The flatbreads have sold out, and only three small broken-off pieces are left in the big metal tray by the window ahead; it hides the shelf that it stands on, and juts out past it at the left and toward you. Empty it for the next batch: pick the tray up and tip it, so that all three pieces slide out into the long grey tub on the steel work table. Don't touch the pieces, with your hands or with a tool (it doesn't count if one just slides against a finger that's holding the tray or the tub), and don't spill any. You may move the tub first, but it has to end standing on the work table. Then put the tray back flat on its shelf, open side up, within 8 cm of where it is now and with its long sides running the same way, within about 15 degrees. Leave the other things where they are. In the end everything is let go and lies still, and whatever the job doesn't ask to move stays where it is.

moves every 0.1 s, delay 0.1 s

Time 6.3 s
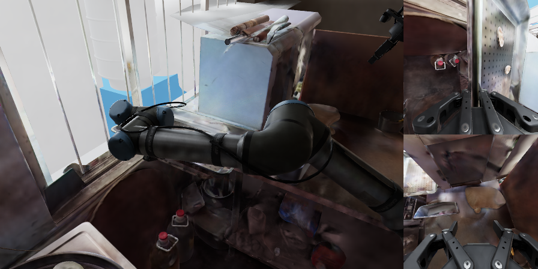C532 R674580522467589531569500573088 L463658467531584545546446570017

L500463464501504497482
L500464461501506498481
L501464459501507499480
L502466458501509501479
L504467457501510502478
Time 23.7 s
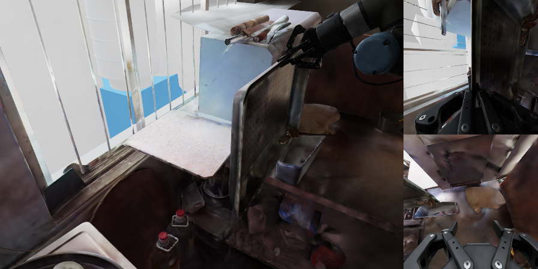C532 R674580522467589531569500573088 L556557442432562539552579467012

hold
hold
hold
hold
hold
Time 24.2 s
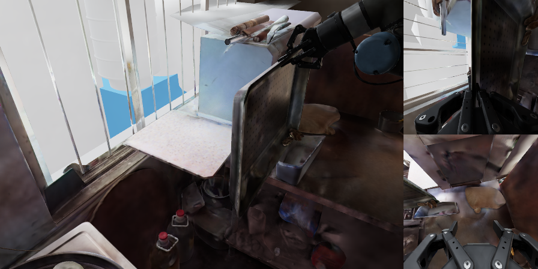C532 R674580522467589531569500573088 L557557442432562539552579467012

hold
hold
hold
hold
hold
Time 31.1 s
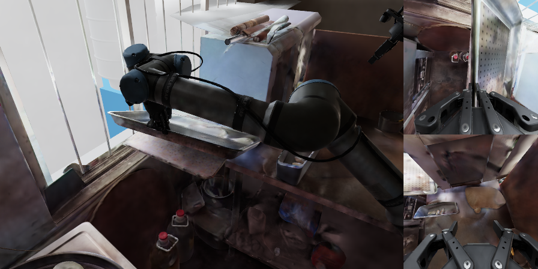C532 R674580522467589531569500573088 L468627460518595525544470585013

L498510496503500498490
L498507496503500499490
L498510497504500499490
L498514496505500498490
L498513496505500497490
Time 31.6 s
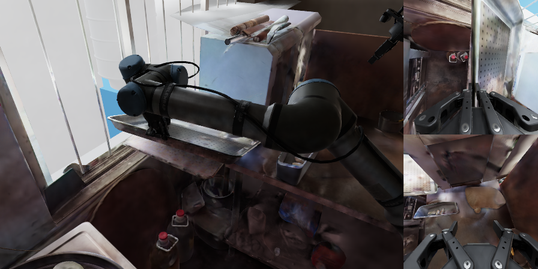C532 R674580522467589531569500573088 L467633459521593530543464583013

L499508497504500498490
L499509498504500498490
L500512499504500498490
L500514498505500498490
L500516499505499498490
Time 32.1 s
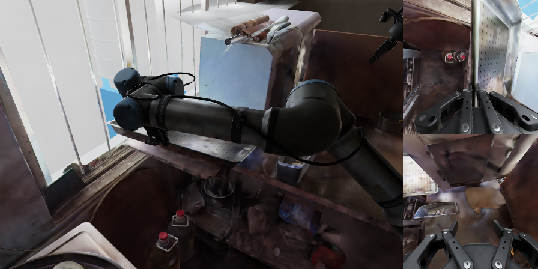C532 R674580522467589531569500573088 L467638458524590536541457580013

L499511498504499499490
L499509499504500498490
L500510499504500498490
L500514500505500497490
L501516500505500498490
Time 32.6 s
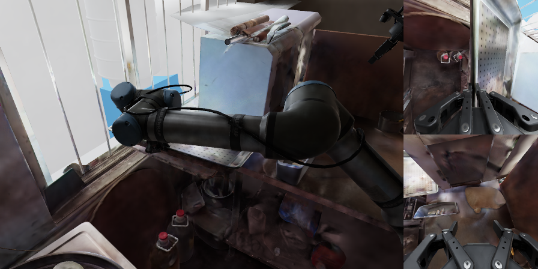C532 R674580522467589531569500573088 L467644458527586542539450577012

L500512500504500499490
L501512500503500498490
L500510501503500498490
L500512501503500498490
L500511500503500499490
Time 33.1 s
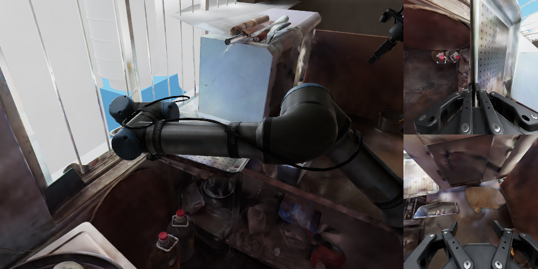C532 R674580522467589531569500573088 L468650458530583547538444574012

L500511500503499498490
L500510500503500498490
L500507500
L501506500502500499490
L501506500
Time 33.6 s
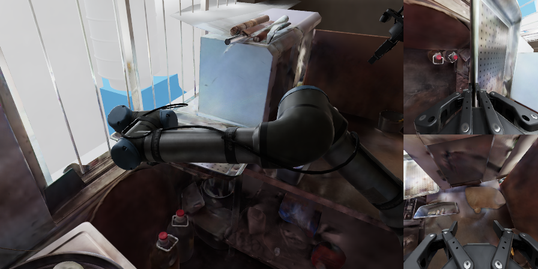C532 R674580522467589531569500573088 L468654459532580551537440571012

L500507500502500499490
L500506500
L500506499502500499490
L500505500
L500505500
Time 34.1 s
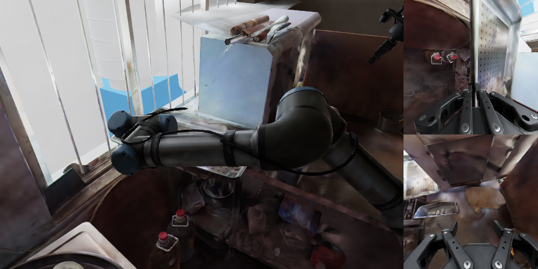C532 R674580522467589531569500573088 L468657459533578553536438570012

L500504500501500499490
L501504500
L500504500
L500503499
L500503499501499500490
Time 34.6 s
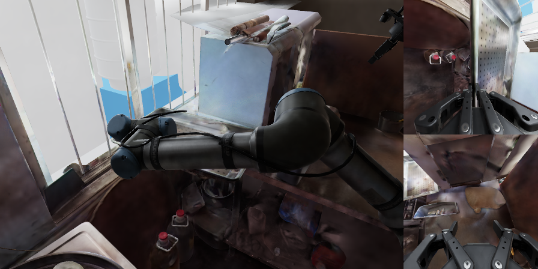C532 R674580522467589531569500573088 L468658459534577554535437569012

L500502499
L499500499
L499500499501500500490
hold
L499502499
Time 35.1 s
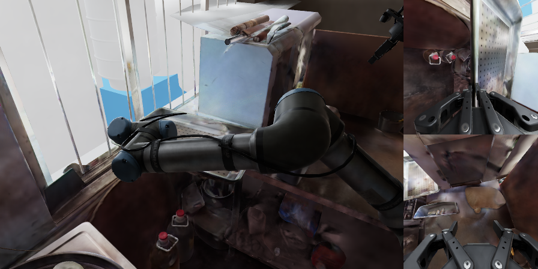C532 R674580522467589531569500573088 L468659459533577555535436568012

L500503500501500499490
L500504499
L500503499
hold
hold
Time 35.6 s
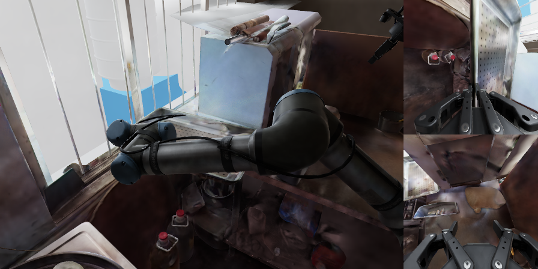C532 R674580522467589531569500573088 L468660459534576556534435568012

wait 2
L500501499500500500540
L500500499500500500540
L500499498500500500540
L501497497500500500540
L501492493500500500540
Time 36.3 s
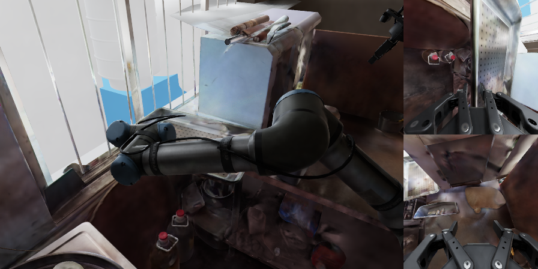C532 R674580522467589531569500573088 L468660459534576556534435568041

L501488489500500500540
L501481482500500500528
L501477477500500500515
L502473472
L502472471
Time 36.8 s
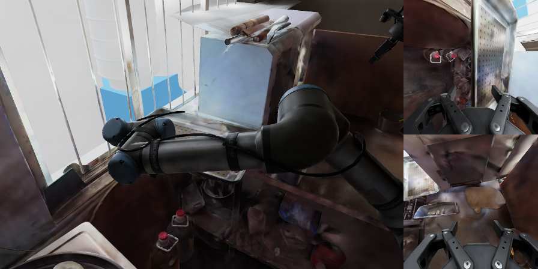C532 R674580522467589531569500573088 L468654451534575556534435568088

L502475475
L501479479
L501486486
L501489490
L501494496
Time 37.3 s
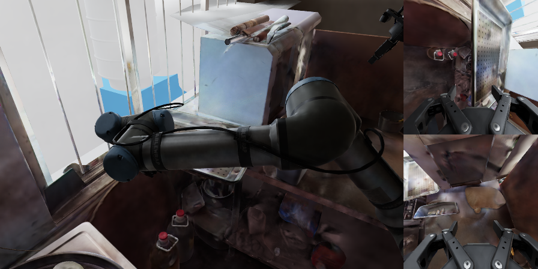C532 R674580522467589531569500573088 L469645442534575556534435567088

L501497498
hold
hold
hold
hold
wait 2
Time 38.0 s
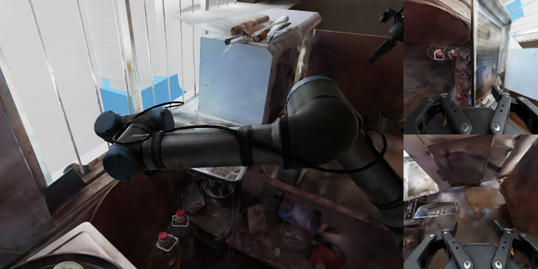C532 R674580522467589531569500573088 L469644441534576556534435568088

hold
hold
hold
hold
hold
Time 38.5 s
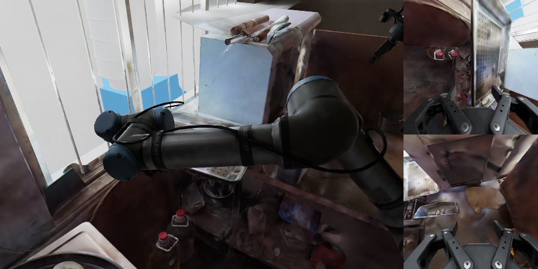C532 R674580522467589531569500573088 L469644441534576556534435568088

hold
hold
hold
hold
hold
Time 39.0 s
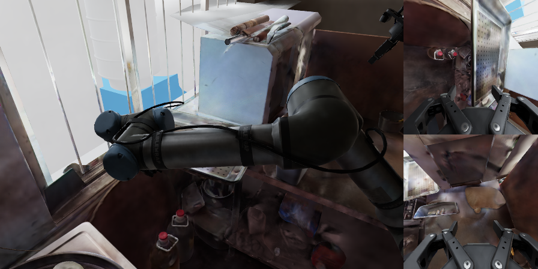C532 R674580522467589531569500573088 L469644441534576556534435568088

done
